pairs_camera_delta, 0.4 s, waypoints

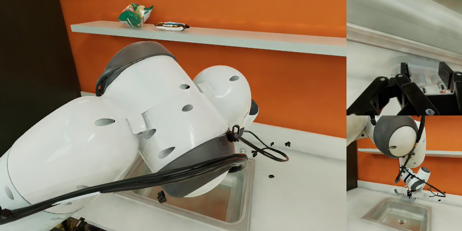R 168 120 939, -12 45 89, -99 -2 -13, 50. Camera 786, 0 -85 -53

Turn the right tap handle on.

position x=-3 y=+1 z=-3 rotation rx=-0.3 ry=-0.1 rz=+0.1 grip=-1
